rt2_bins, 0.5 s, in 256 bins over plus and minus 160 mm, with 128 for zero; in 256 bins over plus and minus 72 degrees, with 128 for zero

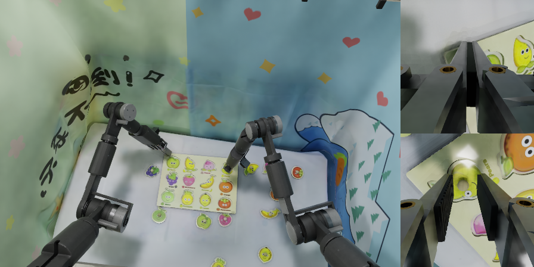R 560 -58 42, 7 12 -99, -85 53 0, 22. L 615 189 24, 0 -50 -87, -26 -84 48, 0. Camera -11 32 1316, 49 2 -87, 7 -100 1

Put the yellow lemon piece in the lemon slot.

0 127 129 130 128 128 128 173 128 128 128 128 128 128 255
